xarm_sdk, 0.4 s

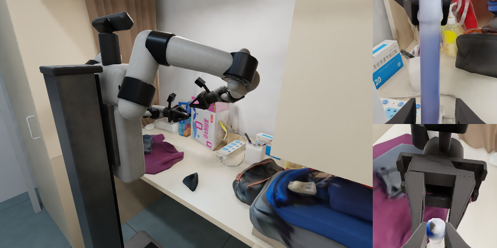R 376 -19 284, -27 87 -41, 92 37 17, 11. L 375 4 220, 26 -97 -3, -96 -25 -13, 26. Camera -359 -616 526, 71 61 -34, 65 -76 0
right.set_servo_cartesian([376.5, -19.4, 283.7, 157.3, -63.8, 132.4])
right.set_gripper_position(107)
left.set_servo_cartesian([375.1, 4.1, 219.8, -102.6, -82.2, -152.4])
left.set_gripper_position(246)

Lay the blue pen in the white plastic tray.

right.set_servo_cartesian([377.1, -19.0, 285.1, 157.1, -63.7, 132.3])
right.set_gripper_position(0)
left.set_servo_cartesian([378.6, -2.3, 219.1, -103.4, -81.7, -151.3])
left.set_gripper_position(0)
